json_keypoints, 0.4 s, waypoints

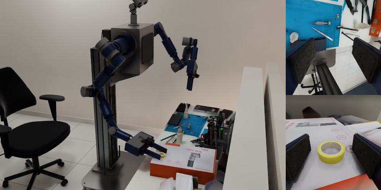R 376 -476 86, 97 -20 -16, -20 -98 1, 62. L 405 97 254, -1 -42 -91, 0 -91 42, 53. Base. Camera 705 -1739 876, -30 89 -34, 95 32 0
{"right": {"points": [259.9, -452.2, 106.0, 384.1, -436.4, 86.2, 367.5, -516.4, 86.6]}, "left": {"points": [405.3, 148.1, 362.3, 404.7, 64.1, 269.2, 404.4, 130.5, 238.1]}, "base": [0.0, 0.0, 0.000]}

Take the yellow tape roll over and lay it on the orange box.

{"right": {"points": [222.3, -444.2, 156.3, 348.7, -416.5, 135.5, 327.4, -520.1, 136.7]}, "left": {"points": [405.3, 147.9, 362.3, 404.7, 63.9, 269.0, 404.4, 130.3, 238.0]}, "base": [0.0, 0.0, 0.001]}
